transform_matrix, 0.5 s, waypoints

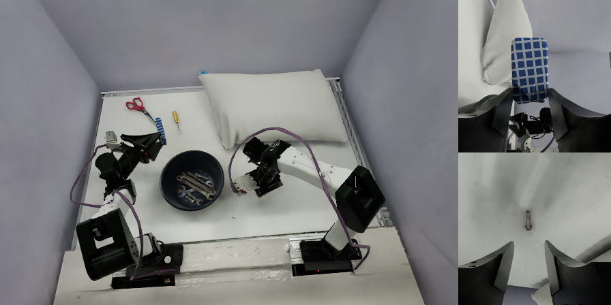R 234 -107 74, -4 11 -99, 88 47 1, 45. L 357 279 205, 89 -44 -5, 3 -4 100, 51. Camera -111 41 969, 47 -1 -88, -3 -100 -1
right matrix: -0.469 0.882 -0.044 0.234 0.876 0.471 0.106 -0.107 0.114 0.011 -0.993 0.074; gripper: 0.045
left matrix: 0.446 0.033 0.894 0.357 0.895 -0.044 -0.445 0.279 0.025 0.998 -0.049 0.205; gripper: 0.051

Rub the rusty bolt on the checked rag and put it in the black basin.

right matrix: -0.462 0.885 -0.060 0.234 0.881 0.466 0.085 -0.114 0.103 -0.014 -0.995 0.073; gripper: 0.046
left matrix: 0.446 0.033 0.894 0.357 0.894 -0.044 -0.445 0.279 0.024 0.998 -0.050 0.205; gripper: 0.012
